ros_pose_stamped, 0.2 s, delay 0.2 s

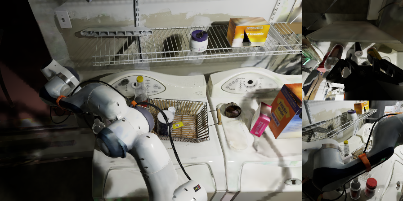R 575 369 121, -3 -38 -92, 100 -3 -2, 64. Camera -237 114 1102, 65 -6 -76, -9 -100 1
pose: {position: {x: 0.5746, y: 0.3690, z: 0.1213}, orientation: {x: 0.703, y: 0.684, z: -0.146, w: 0.130}}
gripper: {position: 0.0637}

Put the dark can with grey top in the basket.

pose: {position: {x: 0.5772, y: 0.3656, z: 0.1188}, orientation: {x: 0.705, y: 0.679, z: -0.149, w: 0.141}}
